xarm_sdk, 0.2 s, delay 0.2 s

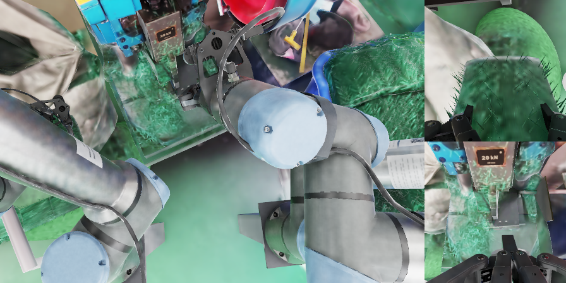R 314 -19 293, 58 21 -79, 34 -94 0, 0. L 351 413 -34, 15 6 -99, -94 -30 -16, 64. Camera 67 9 791, 25 -7 -97, -10 -99 5
right.set_servo_cartesian([313.8, -18.9, 293.3, -180.0, -38.2, 20.0])
right.set_gripper_position(2)
left.set_servo_cartesian([351.2, 413.0, -34.1, -170.9, 0.5, -72.0])
left.set_gripper_position(616)

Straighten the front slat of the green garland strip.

right.set_servo_cartesian([313.8, -18.7, 293.6, -179.9, -38.3, 20.0])
right.set_gripper_position(3)
left.set_servo_cartesian([352.4, 407.9, -30.9, -170.8, -3.1, -72.5])
left.set_gripper_position(226)
